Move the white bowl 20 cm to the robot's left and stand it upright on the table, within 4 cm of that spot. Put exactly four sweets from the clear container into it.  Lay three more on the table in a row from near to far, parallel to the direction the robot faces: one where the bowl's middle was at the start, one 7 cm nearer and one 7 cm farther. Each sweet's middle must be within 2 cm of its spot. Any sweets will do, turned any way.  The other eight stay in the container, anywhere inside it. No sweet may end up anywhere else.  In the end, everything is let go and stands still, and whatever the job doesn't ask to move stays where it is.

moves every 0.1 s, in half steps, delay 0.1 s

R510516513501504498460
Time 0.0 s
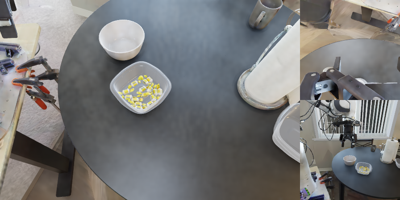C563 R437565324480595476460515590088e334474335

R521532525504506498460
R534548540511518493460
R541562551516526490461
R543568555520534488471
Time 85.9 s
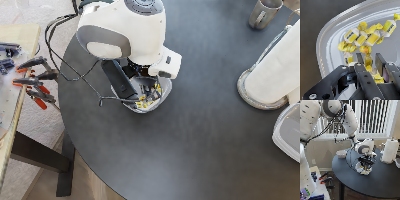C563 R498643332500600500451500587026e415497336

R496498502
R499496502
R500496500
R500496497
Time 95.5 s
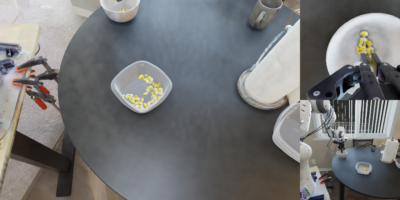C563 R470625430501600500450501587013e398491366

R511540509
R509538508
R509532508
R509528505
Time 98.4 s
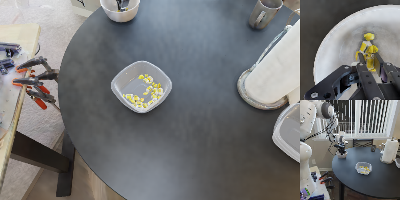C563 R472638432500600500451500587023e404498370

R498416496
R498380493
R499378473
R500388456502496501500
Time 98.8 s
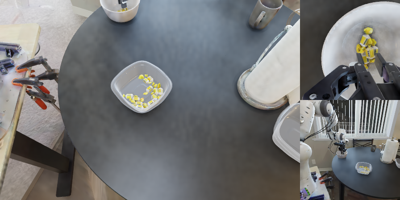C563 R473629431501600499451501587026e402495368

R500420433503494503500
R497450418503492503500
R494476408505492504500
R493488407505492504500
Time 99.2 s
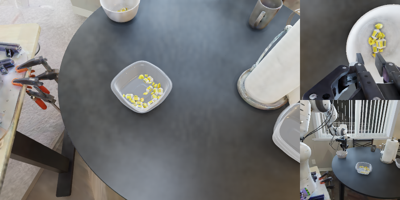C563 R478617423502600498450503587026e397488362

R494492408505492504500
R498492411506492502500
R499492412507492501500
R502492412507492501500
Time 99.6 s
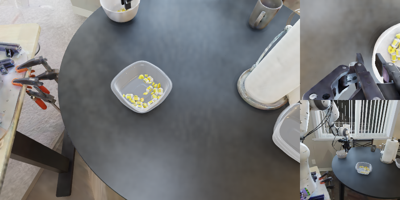C563 R480617409500600497448503586026e397486357

R505494411508492499500
R506494413507492498500
R508494414508492496500
R508494417508492496500
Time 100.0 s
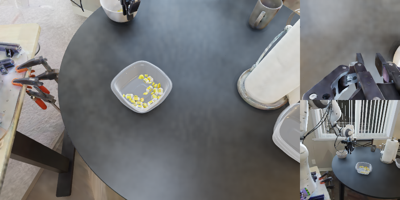C563 R483616395498600496446502584026e396485353

R510494418508492496500
R510494418508492496500
R511494416509492495500
R513494418509492495500
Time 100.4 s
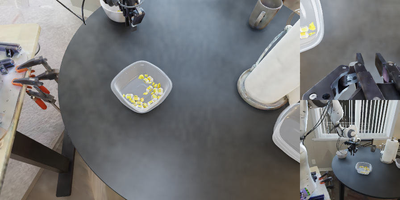C563 R486617381497600496444502583026e396484349

R513494418508492493500
R513494418508490493500
R513494420508490493500
R513494420507492495500
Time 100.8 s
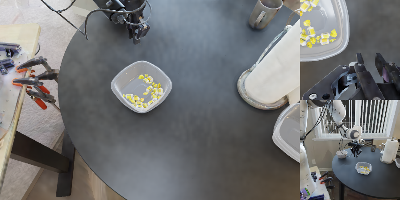C563 R489617367497600497442501581026e397484345

R514494419507492495500
R516496420507492495500
R517496421508492493500
R519496423508492493500
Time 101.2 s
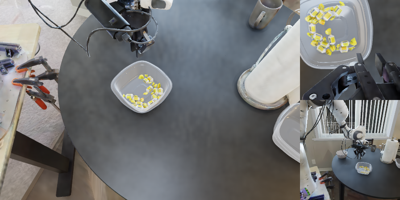C563 R492617354497600496440501580026e397483341

R516496449508494493500
R518496455508494493500
R520496462508494493500
R522498464507494495500
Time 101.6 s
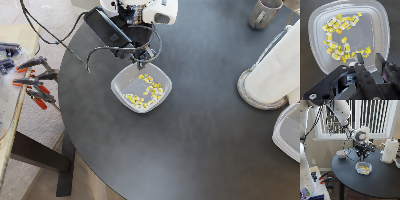C563 R493616343497600497439501579026e397483338

R521498471507496495500
R520502475507496495500
R518504481507496495500
R517504485505496497500
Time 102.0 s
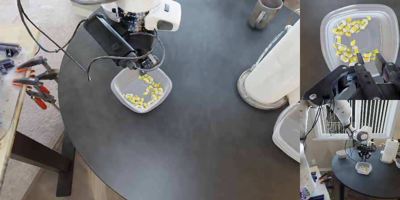C563 R494615337498600497438501578026e398484337

R517504485505496497500
R517504485505496497500
R517504485505496497500
R515506484505496497500
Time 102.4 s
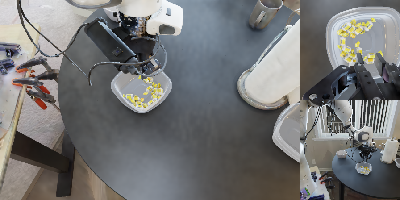C563 R495615334498600497438501578026e398484336

R513506490505498497500
R513504497505498497500
R512504502505496497500
R511504506505496497500
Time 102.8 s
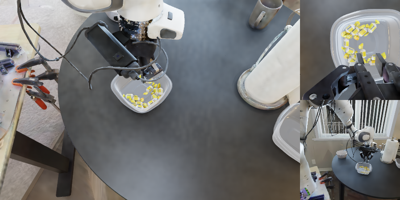C563 R496616332498600497438501578026e399484335

R511504506507496498500
R509504505507496498500
R510504503505498497500
R507502501
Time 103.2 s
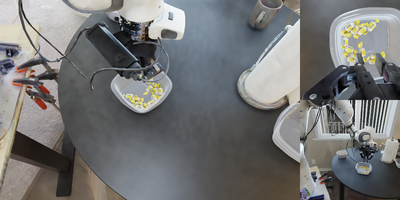C563 R496616333499600499437500577026e399484335

R506502499
R504502501
hold
hold
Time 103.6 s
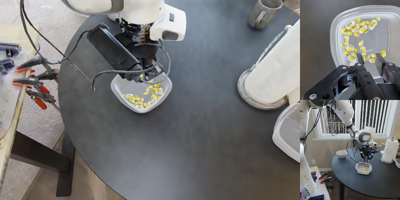C563 R497616333500600500437500577026e399485335

hold
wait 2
R497520500
R500540500
R500562500
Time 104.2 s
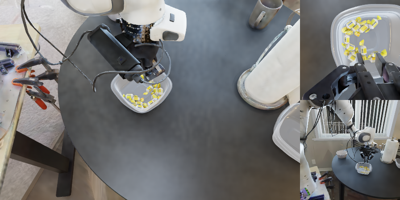C563 R498617333500600500437500577026e400485335

R500578503500498500500
R500584503
R500582503
R500558503
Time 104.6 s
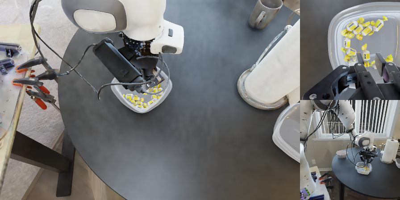C563 R498627333500600500436500577026e405489335

R500550503
R503540503
R505536504
R505532504
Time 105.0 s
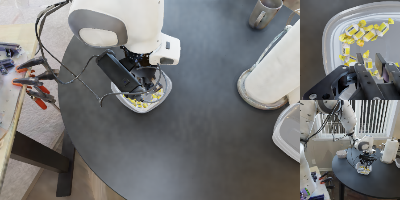C563 R497636333500600500436500577026e410493335

R506526502
R507520503
R507516503
R506514505
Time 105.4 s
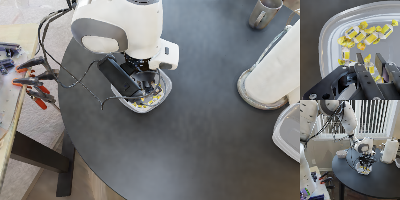C563 R497640333500600500436500577026e412495335

R505514504
R502514504
R502514504
R501514506
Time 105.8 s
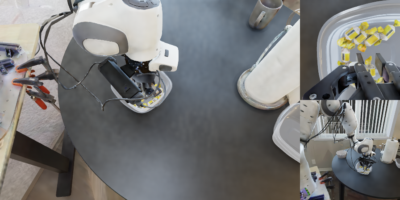C563 R497642333500600500436500577026e413496335

R499512504
R501508506
R501506506
R501502506
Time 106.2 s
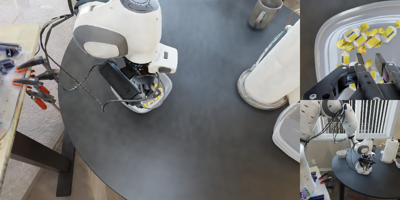C563 R497643332500600500436500577026e414497335

R501500506
R501500506
R501500506
R501500506
R502500504
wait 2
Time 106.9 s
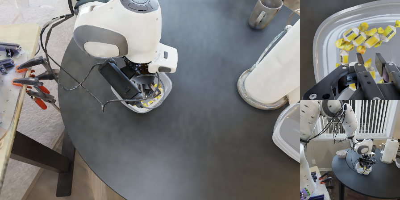C563 R497643333500600500436500577026e414497335

hold
hold
hold
R501500498499498502475
R500500500499498502475
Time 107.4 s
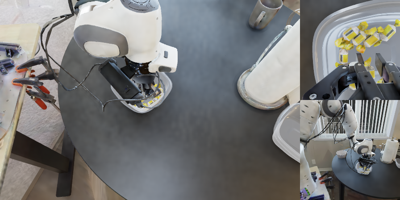C563 R497643333500600500436500577024e414497335

R500500500499498502478
R498500499499500502488
R496502499499500502494
R494502498
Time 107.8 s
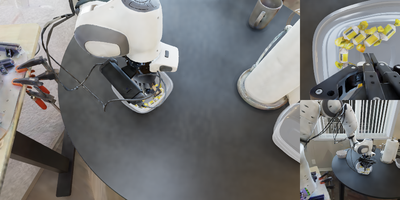C563 R498643333501600500436501576005e414497335

R494502498
R494502498
R494502498
R494502498
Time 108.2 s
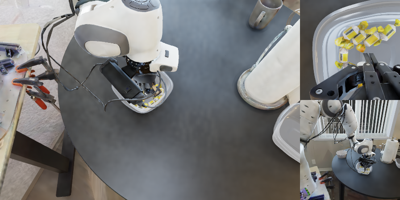C563 R498643333501600500435501576005e414497335

R494502498
R494502498
R494484498
R494464498
R496430499
R498396499
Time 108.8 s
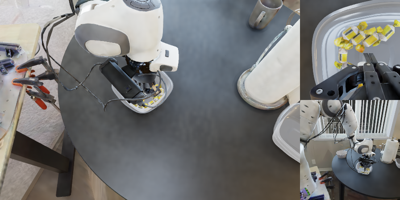C563 R497643333500600500435500576004e413496335

R501366498
R501350498
R498362499
R496382499
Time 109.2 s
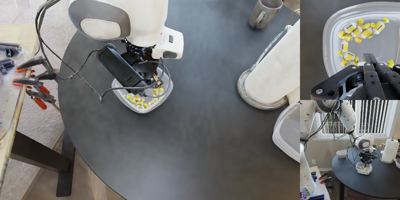C563 R498628333499600499435500576003e407490335

R494422498
R493454499
R493476499
R493484499
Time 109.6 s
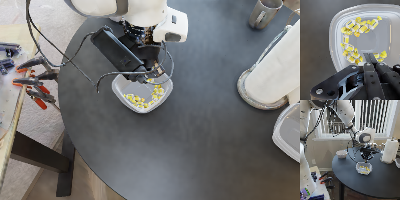C563 R498618333499600499435500576003e401486335

R493484499
R493484499
R493484499
R494486501
R494488501
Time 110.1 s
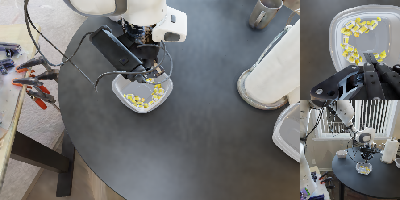C563 R498617333499600499435500576003e400485335

R497494500
hold
hold
R504504501
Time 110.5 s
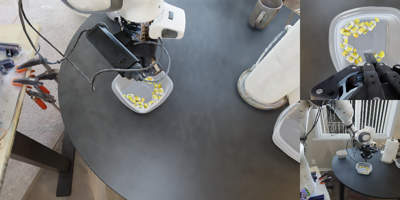C563 R497616333500600499436500577003e399484335

R504504501
R506504502
R506504502
R506504502
R506504502
R506504502
R506504502
R506504502
R504504501
R504504501
R504502501
hold
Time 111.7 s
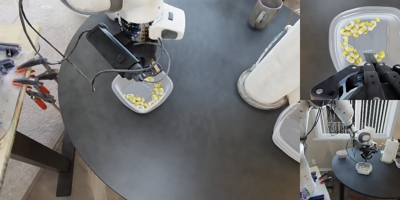C563 R497616333500600499436501577003e399484335

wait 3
R487502516
R469504532
R450508549
R434508560
